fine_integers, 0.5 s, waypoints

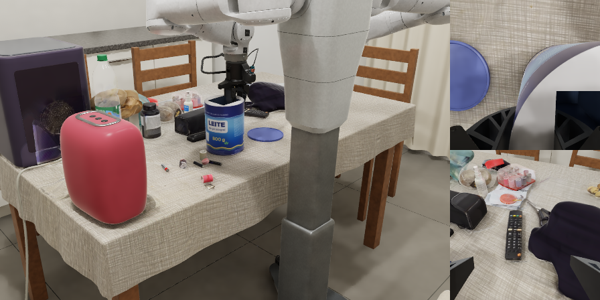R 362 -406 208, 75 33 -58, 40 -92 -1, 89. L 330 -42 132, -1 -3 -100, 1 100 -3, 26. Camera -684 958 577, 67 -63 -39, -68 -73 0
36242,-40637,20827,-25745,-5247,-13321,8923,33010,-4166,13227,-128,-31350,433,2619

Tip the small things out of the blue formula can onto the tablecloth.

36242,-40637,20827,-25745,-5247,-13321,8915,33299,-3521,12965,-5,-31461,45,0
